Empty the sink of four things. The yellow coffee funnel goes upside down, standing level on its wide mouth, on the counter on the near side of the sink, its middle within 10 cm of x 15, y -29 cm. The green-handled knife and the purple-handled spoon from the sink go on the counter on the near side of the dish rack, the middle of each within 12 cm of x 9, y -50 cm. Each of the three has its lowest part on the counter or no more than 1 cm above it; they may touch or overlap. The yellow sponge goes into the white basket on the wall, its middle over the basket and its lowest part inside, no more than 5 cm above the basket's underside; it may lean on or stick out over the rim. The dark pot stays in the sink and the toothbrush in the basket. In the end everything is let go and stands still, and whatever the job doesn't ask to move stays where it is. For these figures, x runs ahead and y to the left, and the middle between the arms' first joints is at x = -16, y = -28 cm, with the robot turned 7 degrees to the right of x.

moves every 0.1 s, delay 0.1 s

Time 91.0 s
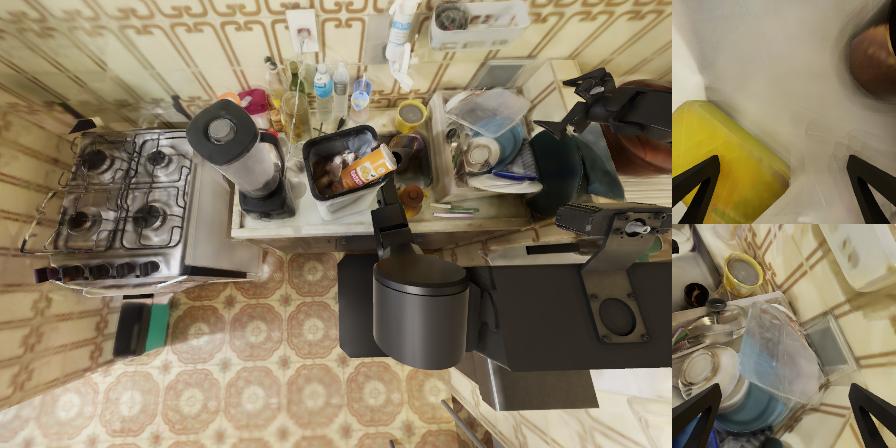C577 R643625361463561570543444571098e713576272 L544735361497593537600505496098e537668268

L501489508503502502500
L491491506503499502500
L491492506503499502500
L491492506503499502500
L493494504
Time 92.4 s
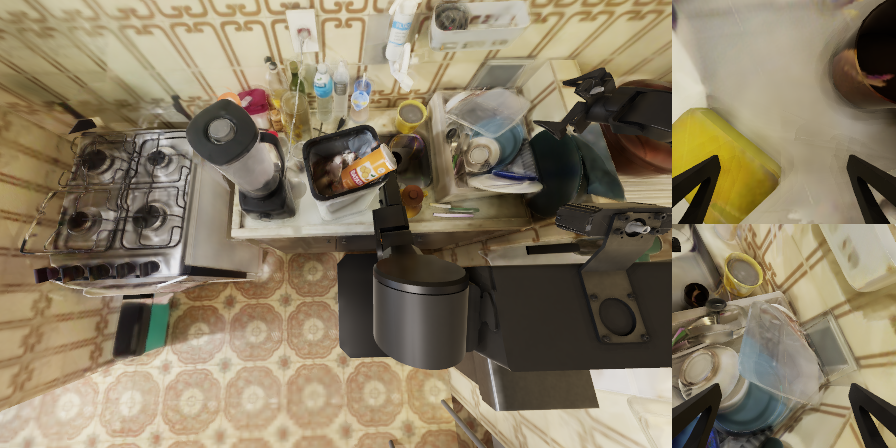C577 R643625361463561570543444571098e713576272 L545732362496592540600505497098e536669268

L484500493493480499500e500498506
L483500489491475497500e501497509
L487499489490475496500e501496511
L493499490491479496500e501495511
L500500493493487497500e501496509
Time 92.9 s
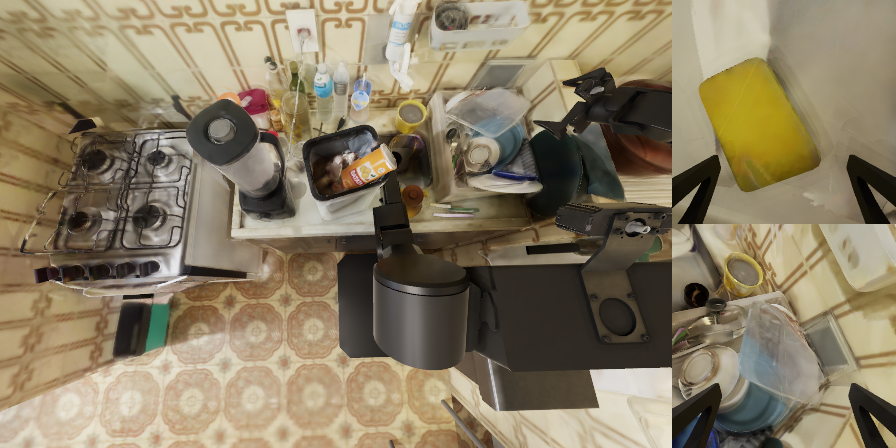C577 R643625361463561570543444571098e713576272 L536731356486596523593506535098e536668269

L504502496496496498500e501498505
L506503499
L506503500
L505503500
L505503500
L505502500
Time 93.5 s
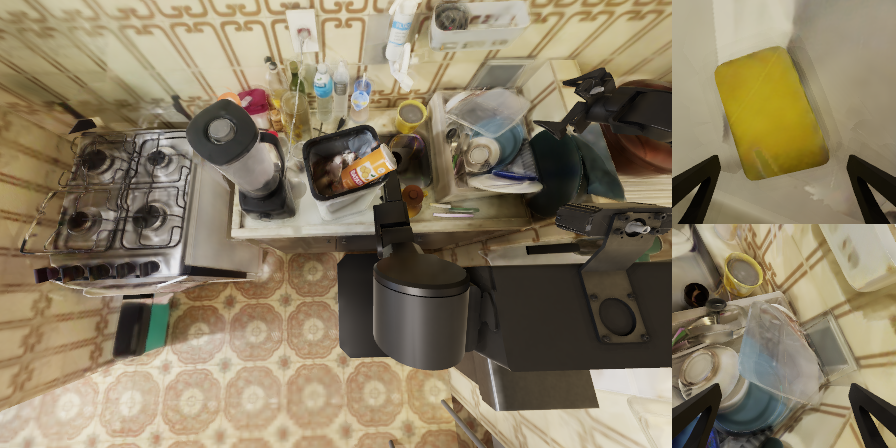C577 R643625361463561570543444571098e713576272 L535731354485597518590506543098e536667271

L504501501
L503500501
L503500501
L502500499
hold
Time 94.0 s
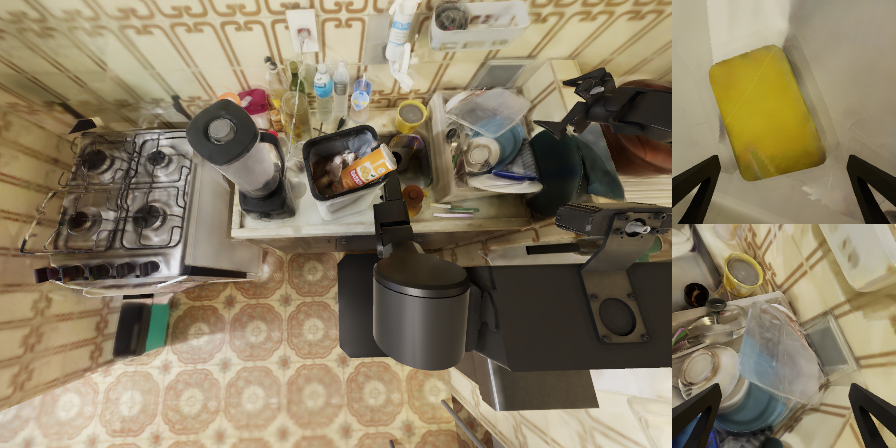C577 R643625361463561570543444571098e713576272 L536732354486598517591506542098e536667272

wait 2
L499503501502499500500e500500499
L496508504505499502500e500500500
L493515505507499504500e500500500
L493520503507498504500e501500501
L493519501506498503500e501499501
L496513500503499502500e500499501
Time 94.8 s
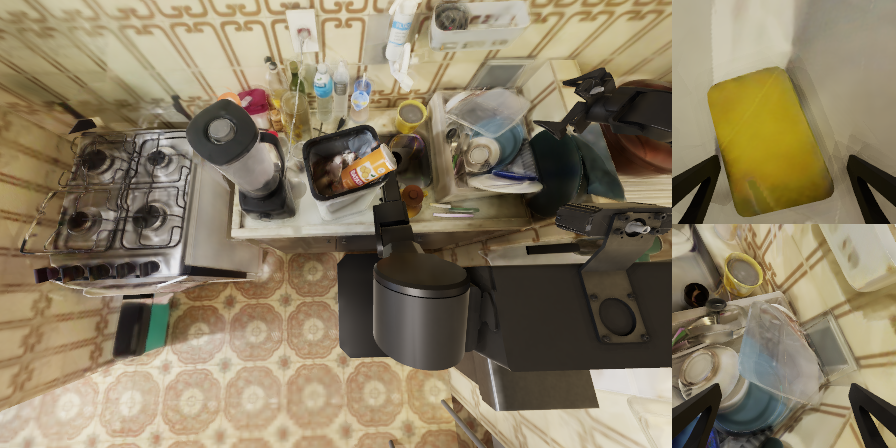C577 R643625361463561570543444571098e713576272 L533736358480593529590505544098e536667272

L498507498e500499501
L499502500
hold
hold
hold
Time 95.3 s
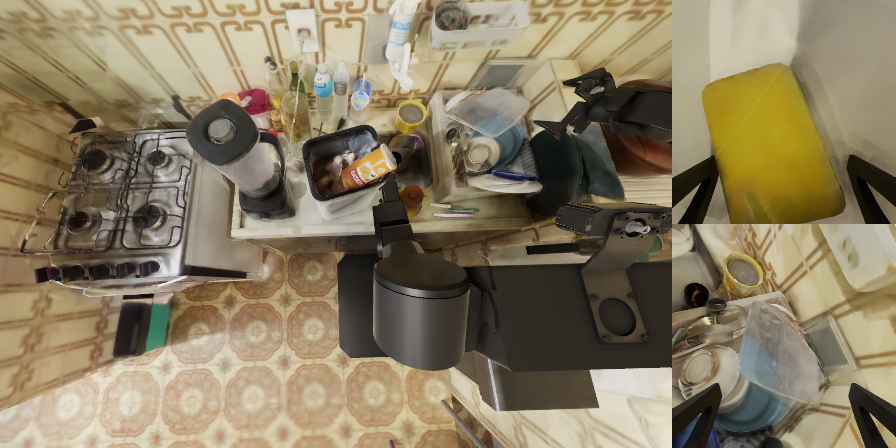C577 R643625361463561570543444571098e713576272 L533739358479593531590506544098e536667272

hold
hold
hold
L500500500500499500460
L500501500500499500460
L500501500500500500472
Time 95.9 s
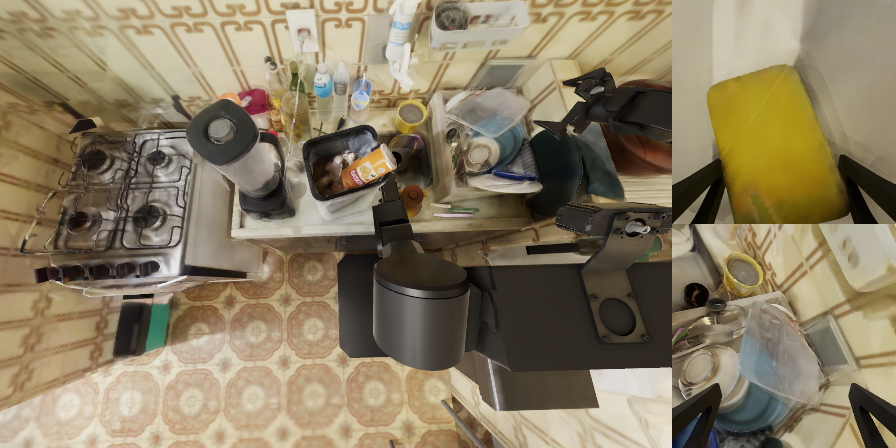C577 R643625361463561570543444571098e713576272 L532739358478593530589506545081e536667272

L500501500500500500478
L500500500500500500478
L501501499500500499478
L500500500
hold
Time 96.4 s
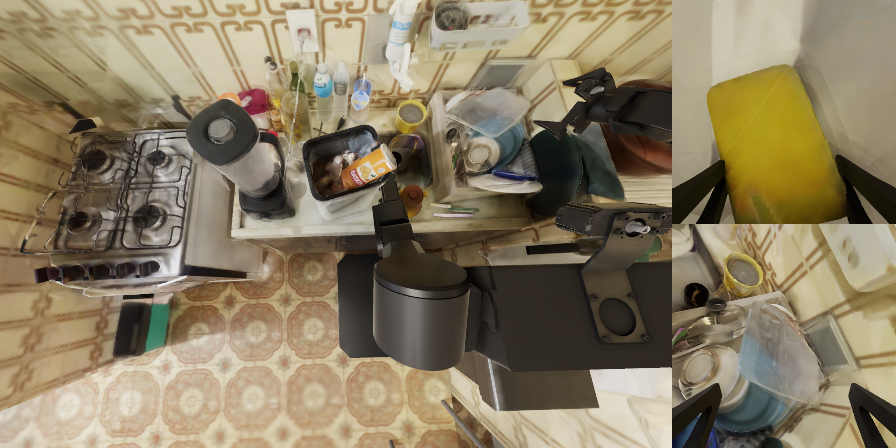C577 R643625361463561570543444571098e713576272 L532739358479593530589506545078e536667272

hold
L501496503501502501490e500500499
L503486512504507503490e499501499
L508471523507514505490e498501498
L513452534512520509490e497501498
L521437538514525512490e497502497
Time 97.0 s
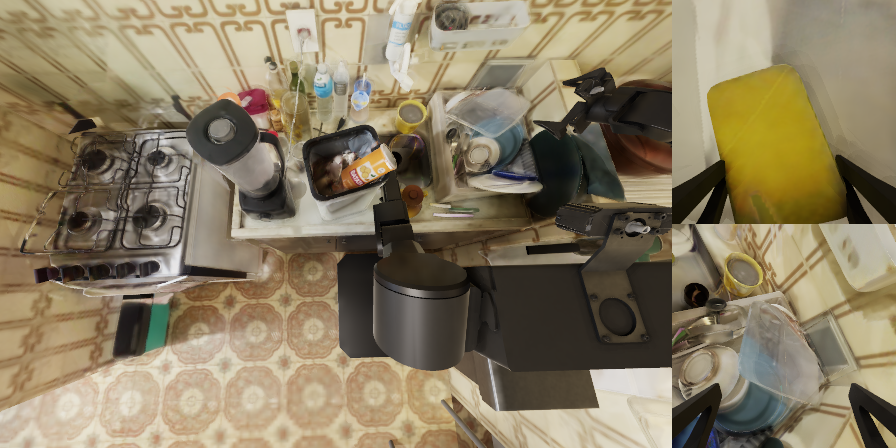C577 R643625361463561570543444571098e713576272 L536733363480591538594507533078e536667272

L530427535515529515490e496502496
L537418529516531517490e495502496
L544413517516533521490e494502495
L547411504517532523490e493503494
L550413491517530524490e494503494
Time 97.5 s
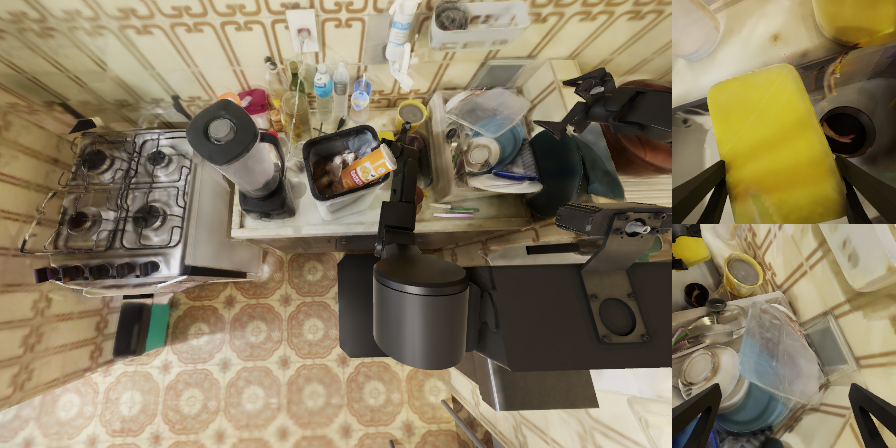C577 R643625361463561570543444571098e713576272 L555698376485574565592535482078e536667271

L549416479517527525490e495503494
L546421469516524524490e495502495
L539428462516520522490e495502494
L530435460516516520490e496503494
L523445459514512517490e497502494
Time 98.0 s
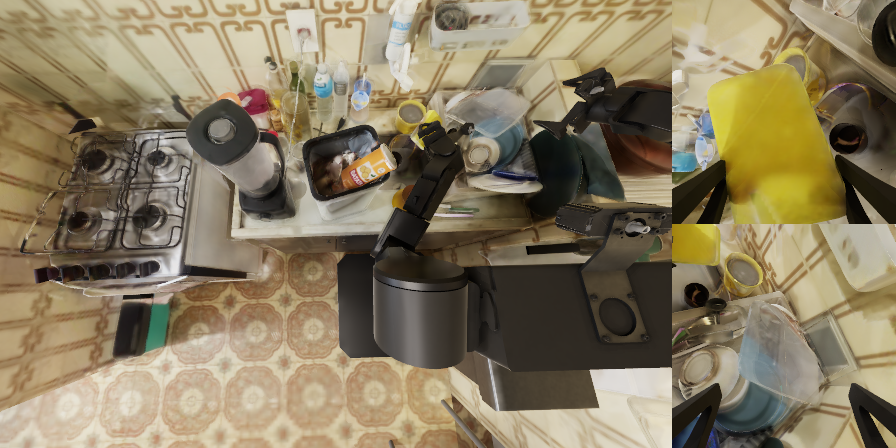C577 R643625361463561570543444571098e713576272 L578662364489551585553576462077e535668270

L516455464512509512490e497502495
L510466471509506508490e496502496
L503480481506503505490e496501497
L500491490503502503490e496501498
L498498495
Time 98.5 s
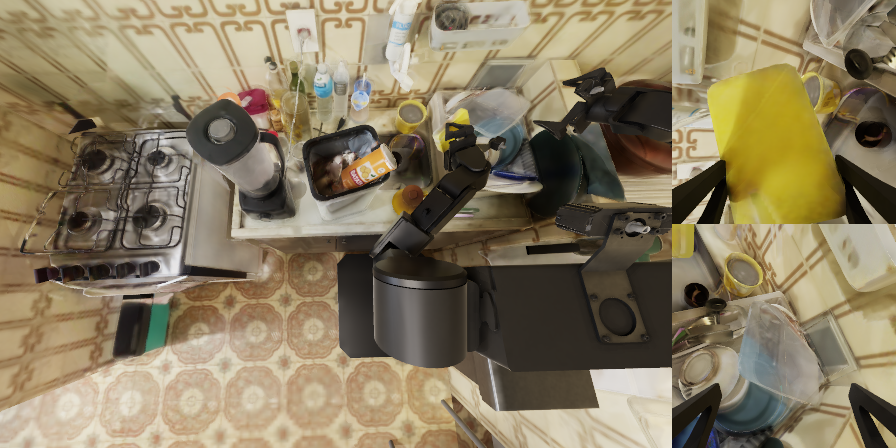C577 R643625361463561570543444571098e713576272 L585646352491537592534588468077e535669268

L498499496
L498499497
L498499497
L498499497
L498499497
L499500498
hold
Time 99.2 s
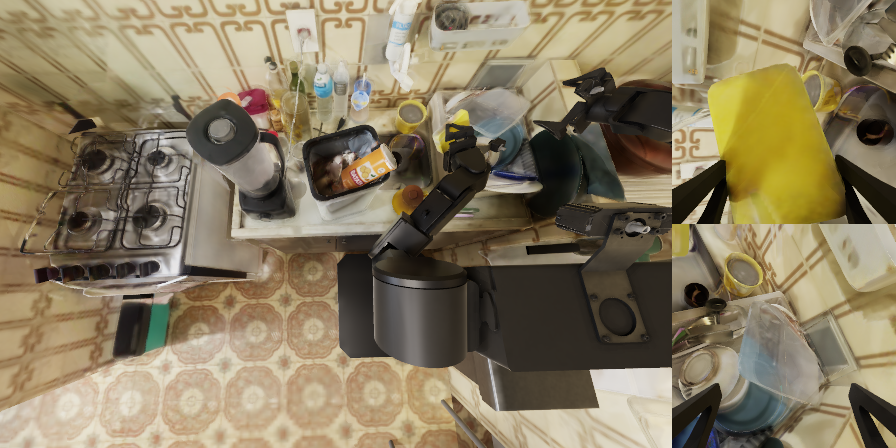C577 R643625361463561570543444571098e713576272 L584646351491537593533589468077e534669268

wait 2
R499499502500501502500e500501501
R497497507499504505500e498503505
R493493515498508508500e496506511
R490492522496511512500e493511518
R483494525493513516500e490516525
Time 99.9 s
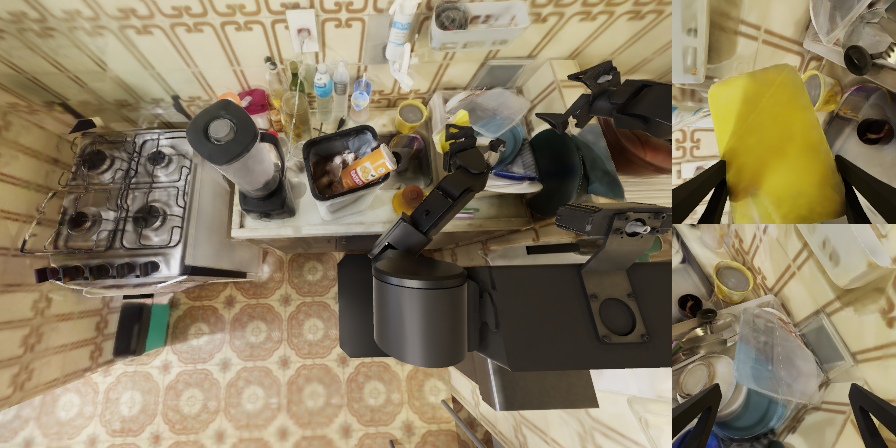C577 R642622364464559572554450568098e712577274 L584646351491537593533589468077e534669268

R484497526490516519500e488520527
R482500525486517522500e486524528
R480507521481518523500e484529528
R476513516477518525500e482533528
R471519508472516528500e480536526
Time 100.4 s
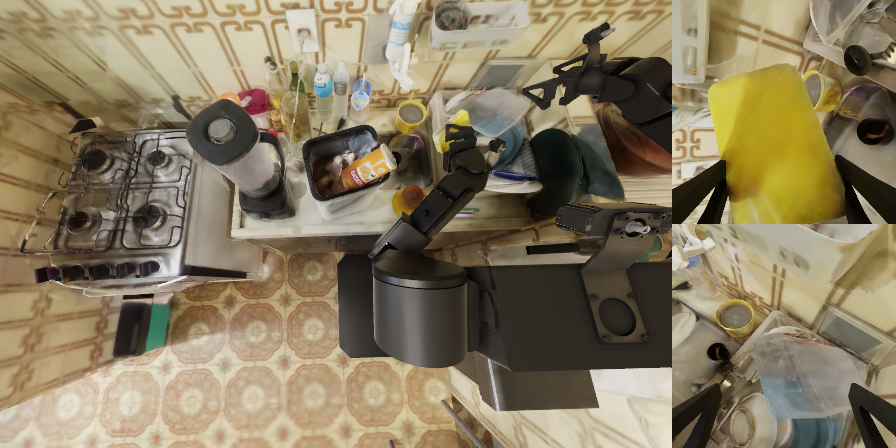C577 R634621375464565567585494552098e705588287 L584646351491537593533589468077e534669268

R468524500469514528500e479539522
R466525493467512527500e478540519
R462523485465508528500e477541515
R462518481466505527500e478540512
R465514479467503525500e479537508
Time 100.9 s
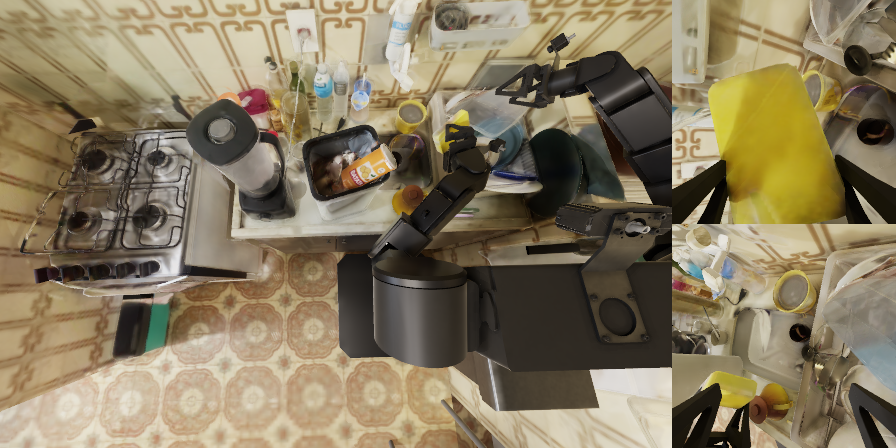C577 R617631370440573532580558517098e695605297 L584646351491537593533589468077e534669268

R469509478471501522500e481533505
R475505481476500518500e483528503
R482503485482499514500e487522501
R489503492489500508500e492514500
R496504498495501503500e496508500
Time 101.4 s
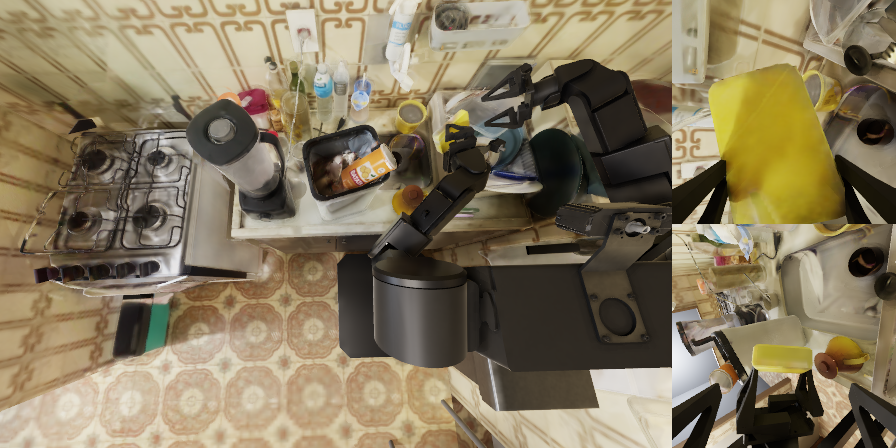C577 R604633360419559502558580486098e688617299 L584646351491537593533589468077e534669268

R498503499
R499503499
R498504499
R498504499
R498504499
R499504499
hold
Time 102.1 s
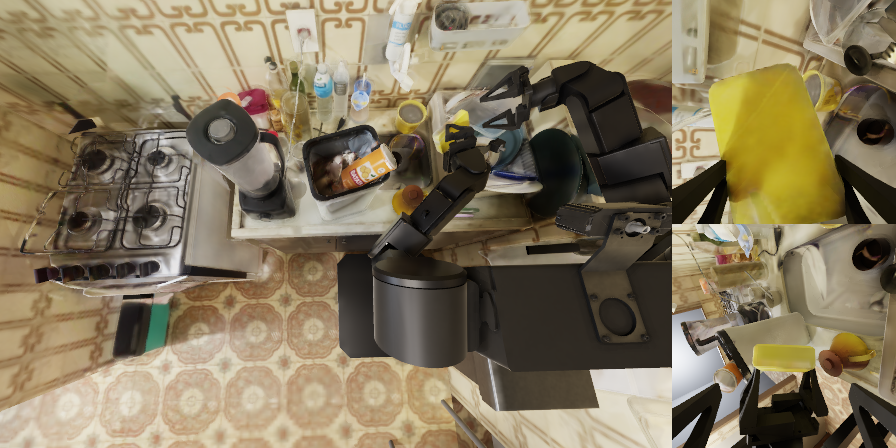C577 R603634359418558501557581483098e687619299 L584646351491537593533589468077e534669268

hold
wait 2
R495503500498502500500
R489506500497504500500
R483509499
R482510497e484518503
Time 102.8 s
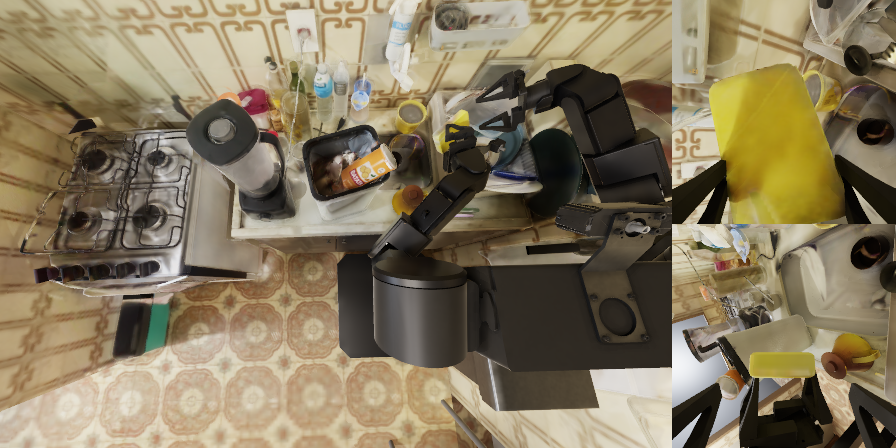C577 R601636360418558503556580478098e685621300 L584646351491537593533589468076e534669268

R485510498e485517502
R486506498
R491504499
R494503500
R493505500
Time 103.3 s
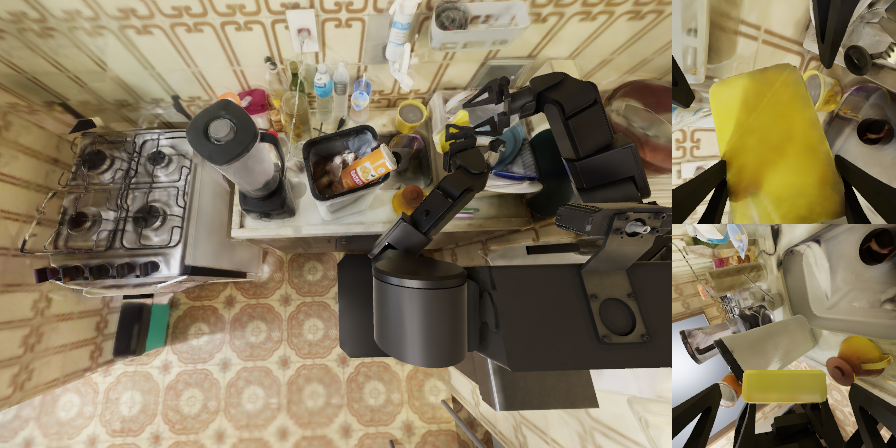C577 R595639359418557502555580478098e680627301 L584646351491537593533589468076e534669268

R493506500
R493507500
R495506499
R497505499500500499460
R499503499500500499460
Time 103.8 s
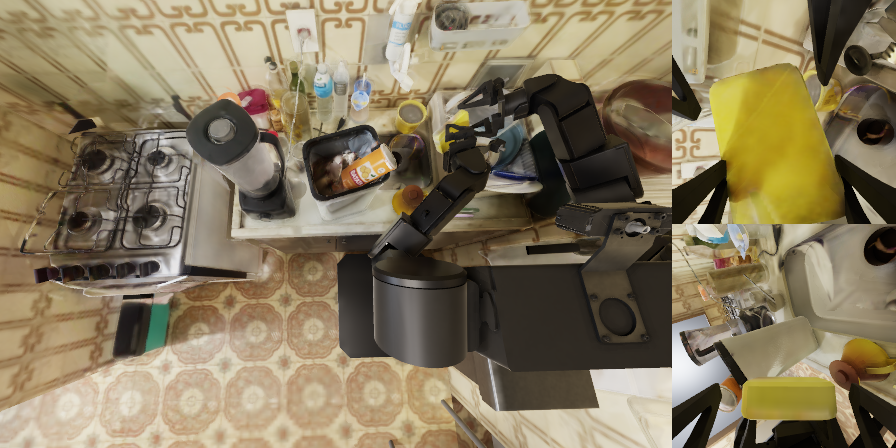C577 R592641359418557502555581478091e678628301 L584646351491537593533589468076e534669268

R499502500500500499463
R499502500500499499484
R499501500501499499492
R499501501501500499492
R499501500501500499493
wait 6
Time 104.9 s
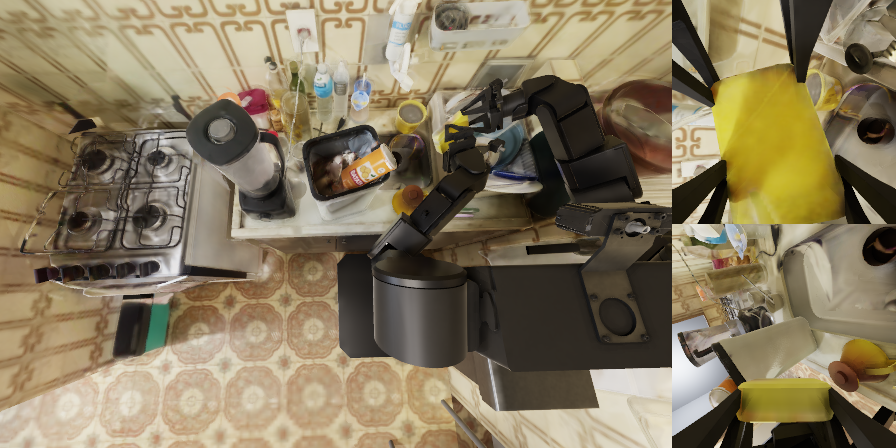C577 R592641359418557502555580478056e677628301 L584646351490537593533589468076e534669268

L500500500500500500523
L500500500500500500523
L501496491500500500518
R501497500 L501492482e496501498
R504488507503500498490 L503486470e498503492
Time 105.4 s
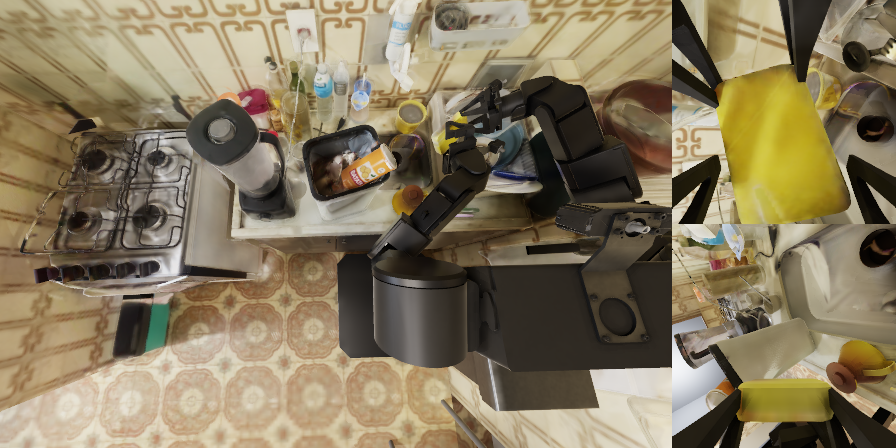C577 R592642359419558503556580478056e677627302 L584646349490537592532589468098e534669267

R507479515506500495490 L503484466
R509469523510500492490 L501488470
R511465526511501491490 L501489476
R512473521508501493490 L500490483
R514475521508501492490 L500492491
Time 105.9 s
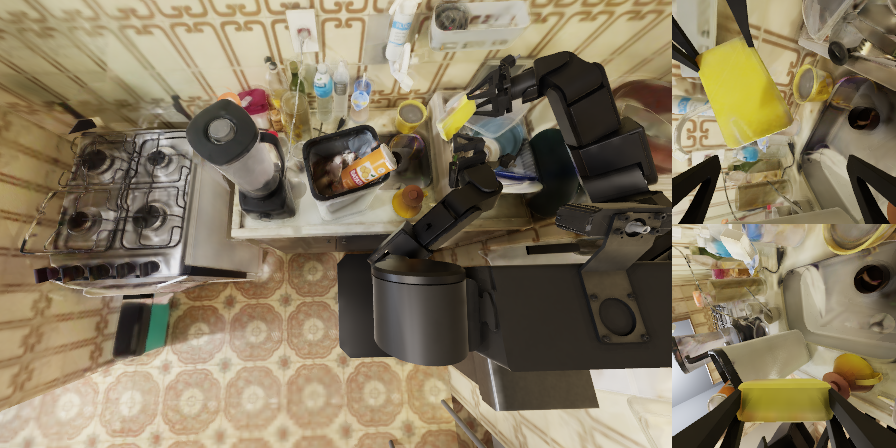C577 R593631366424565509564576489056e677618307 L585641336490537592531589467098e534670263

R515474522508502491490 L501495496e509502491
R514467523509502491490 L500497498e509502491
R514466524510502491490 L501498497499499497500
R514469523510502490490 L498496500
R514470522509502491490 L499495501
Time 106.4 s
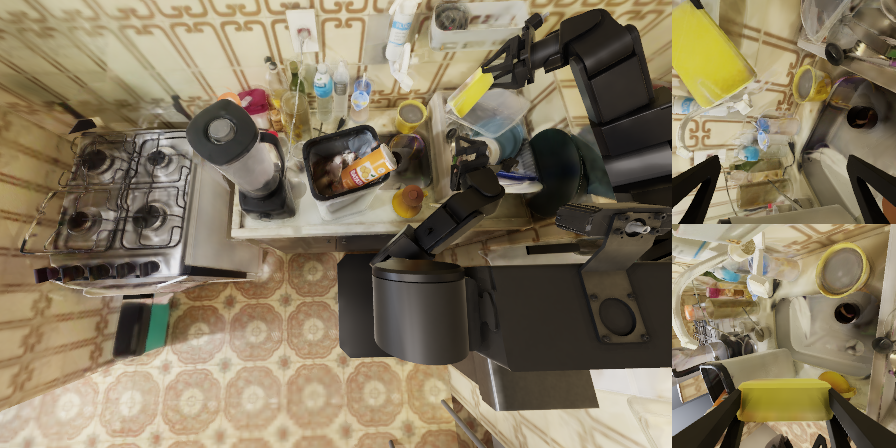C577 R597618376435573521574567499056e677604313 L586641334491537593530590467098e536671261

R514468521509502491490 L500496500
R515467523509503490490 L500498500
R513469521508503491490
R511468521509503491490
R511469521509503490490e496461504
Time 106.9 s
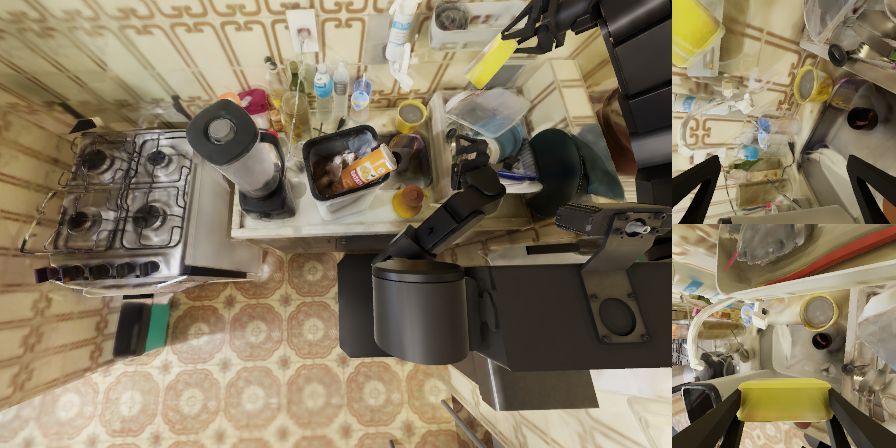C577 R603604386448578535584553506055e676589316 L586640334491537593532589468098e537671261

R507470519508502491490e494462504
R508468521508502490490
R509471524508503489490
R506476520507503491490 Le503501495
R507475522508504491490 Le503501495
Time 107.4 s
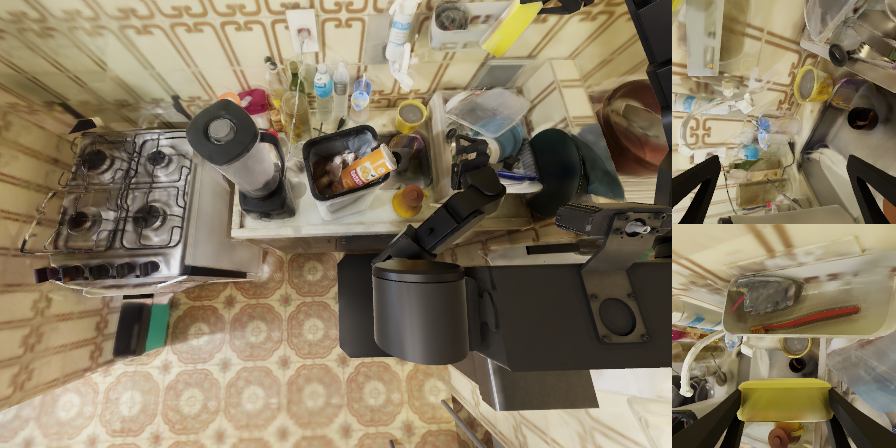C577 R607591396464579549593536510055e672574318 L585640335490536593532589468098e537671260

R509474527509504489490
R506478522506504491490e485473503
R507483525507505490490e482475503
R511487531509505487490
R508492522505504492490
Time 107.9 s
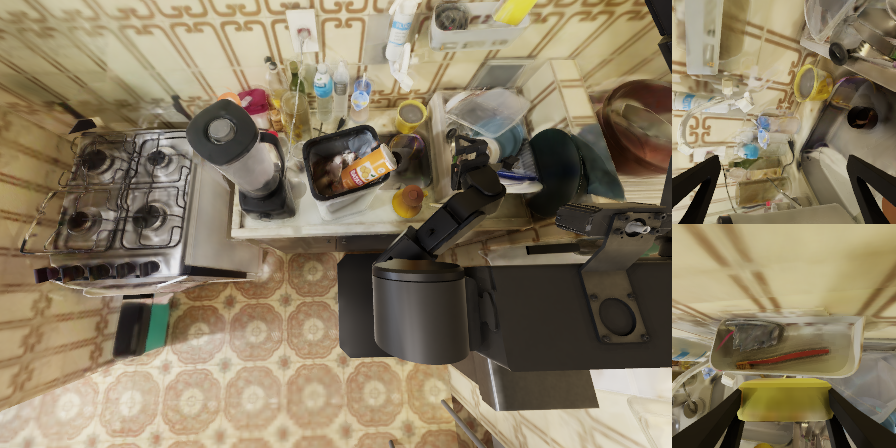C577 R610582408482576562598517508055e665563320 L585640334490537592532589468098e538671259

R507502521504504493490
R509509528506504490490
R506513525504504492490
R503522514501503496490
R505528507
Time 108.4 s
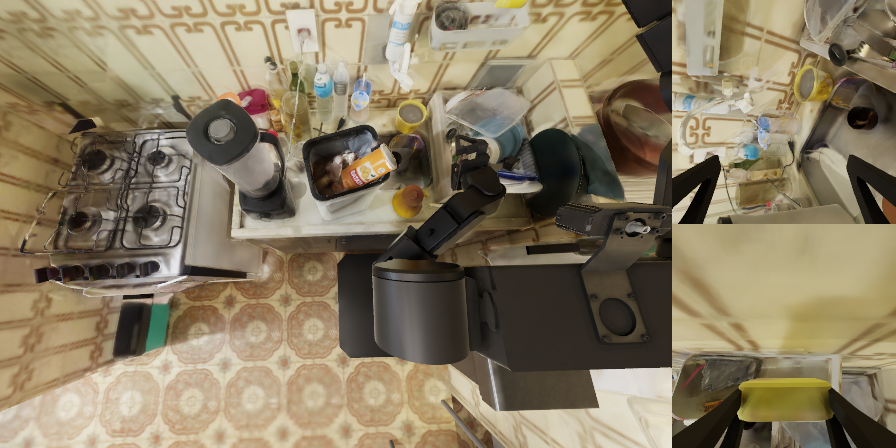C577 R612583420495571570600502504055e656562323 L586640334490537593532589468098e538671259

R505535505498501499490
R504527503
R504519502
R503514501
R502517500
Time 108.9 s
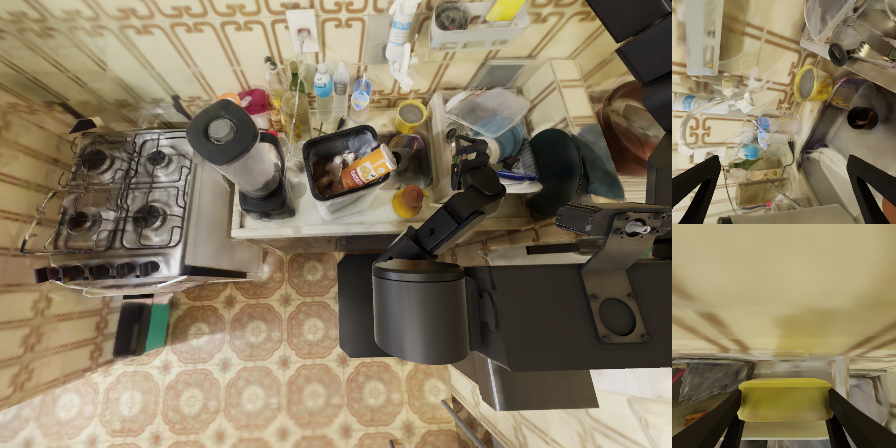C577 R613592422497571570600501503055e656566324 L585640334490537593532589468098e538671259

R501518500
R501515500
R502513500
R501513500
R500513499
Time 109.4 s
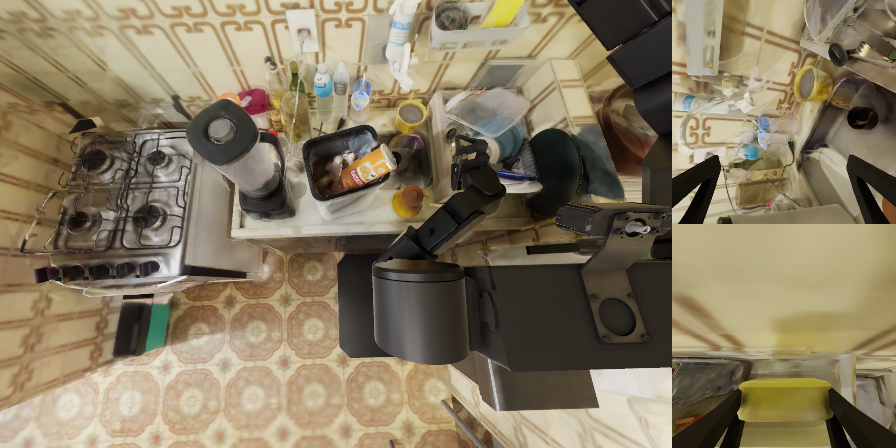C577 R613597422497571570600501503055e656569325 L585640334490537593532589468098e538671259

R501511499
R500508499
R500505499
R500505499
R500505499
R500505499
R499504499
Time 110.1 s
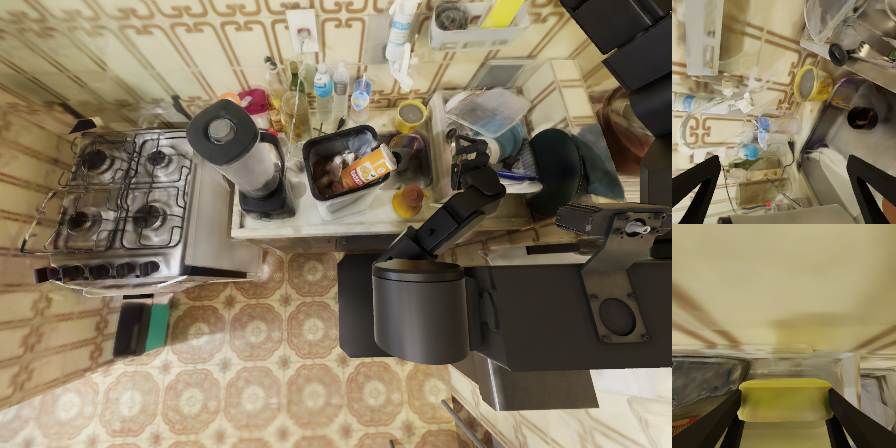C577 R613600422497571570600501503055e656570325 L585640334490537593532589468098e538671259

R500502499
hold
hold
hold
hold
R501500500500500500529
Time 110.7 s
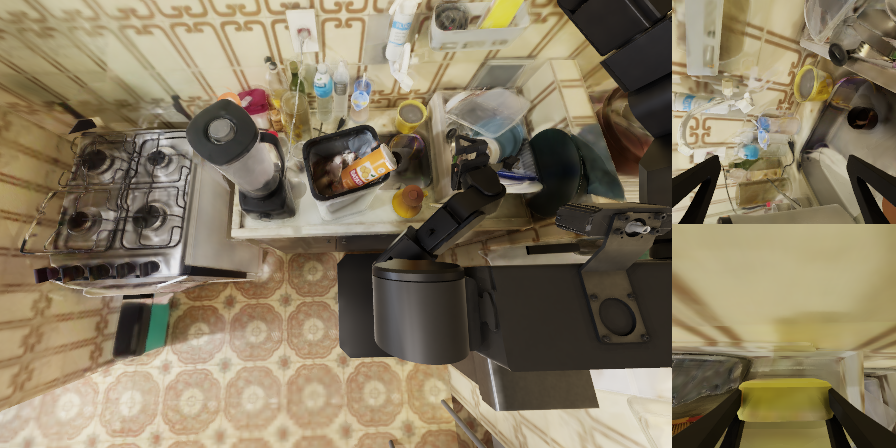C577 R612600422497572570600501504055e656571325 L585640334490537593532589468098e538671259

R501500500500500500529
R501493494500500500520
R501485487
R499472478
R497462472
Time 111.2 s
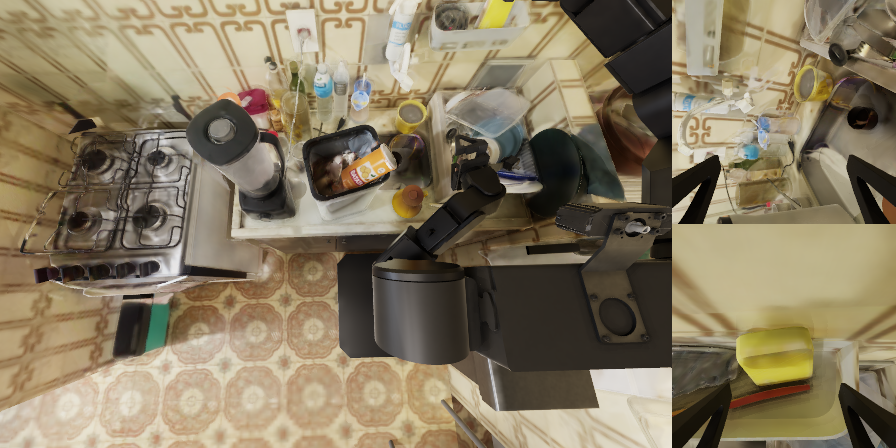C577 R614600418498573568600501502082e658570324 L585640334490537593532589468098e538671259

R495452471504498499500
R495452470504498499500
R495470482502497499500
R496485494502497499500
R499495500
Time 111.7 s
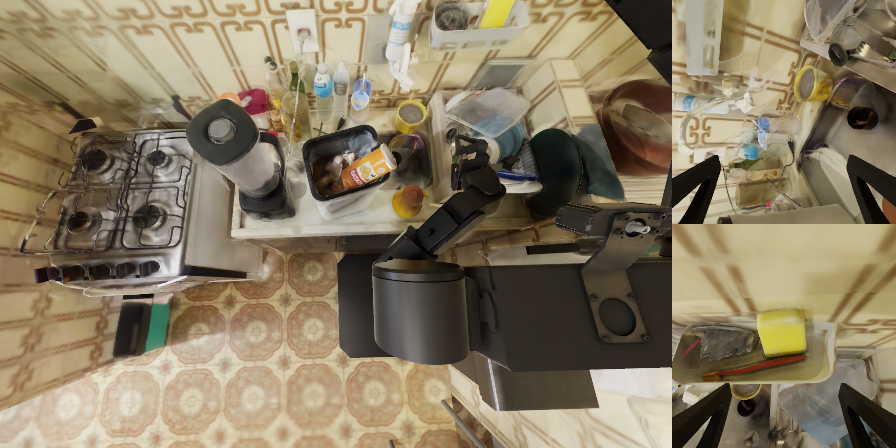C577 R613586407497572569600502503082e666563320 L585640334490537593532589468098e538671259

R500496500
R500495500
R500496500
R500495500
R500495500
R500495500
R500497500
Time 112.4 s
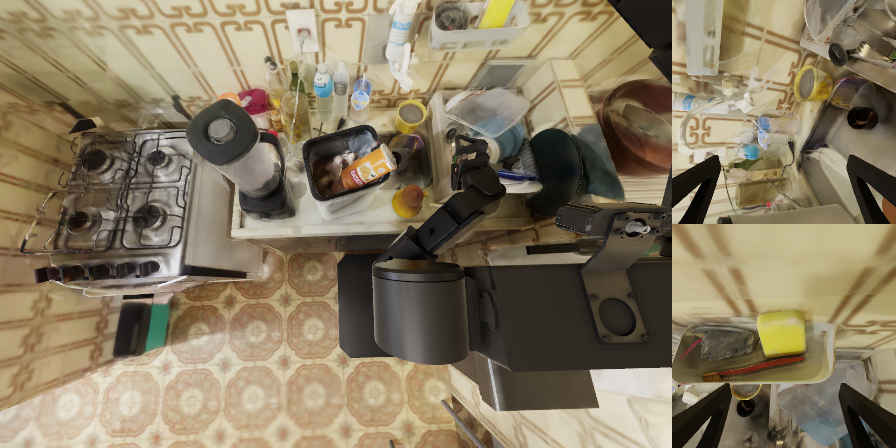C577 R613585407497572570600501503082e665562320 L585640334490537593532589468098e538671259

hold
hold
hold
hold
hold
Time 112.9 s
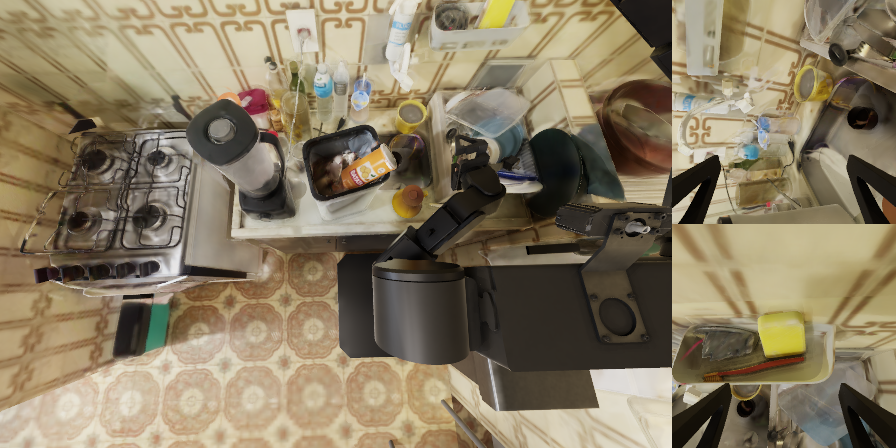C577 R613584407497572570600501503082e665562320 L585640334490537593532589468098e538671259

hold
hold
hold
hold
hold
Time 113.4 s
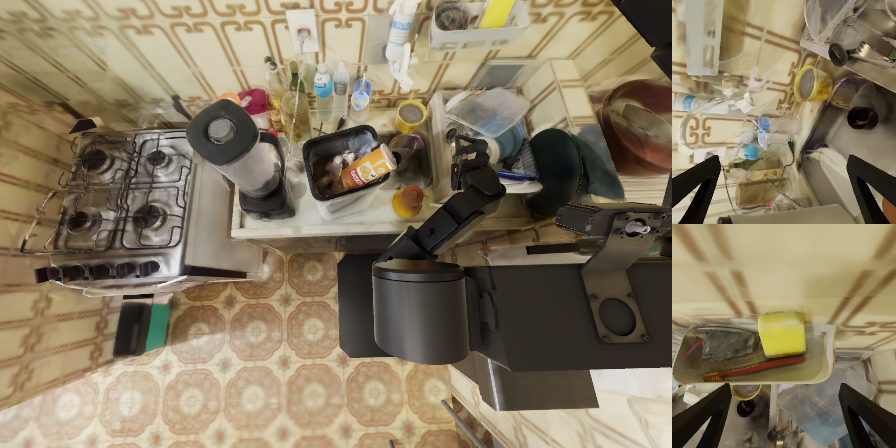C577 R613584407497572570600501503082e665562320 L585640334490537593532589468098e538671259

hold
hold
hold
hold
hold
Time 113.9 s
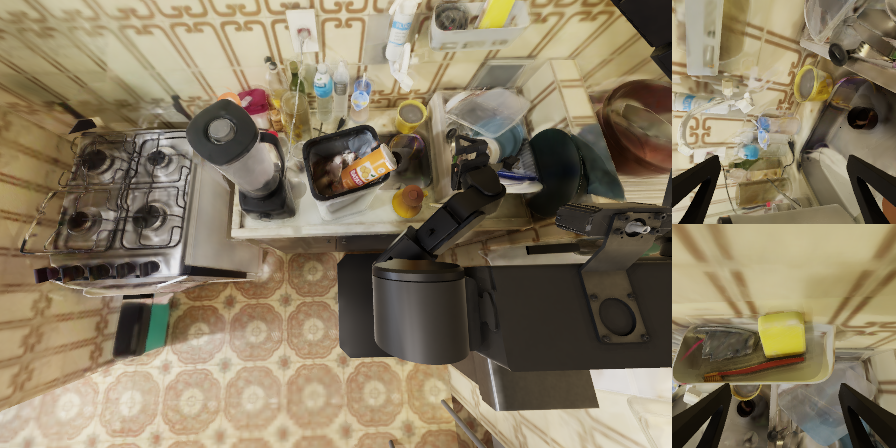C577 R613584407497572570600501503082e665562320 L585640334490537593532589468098e538671259

done
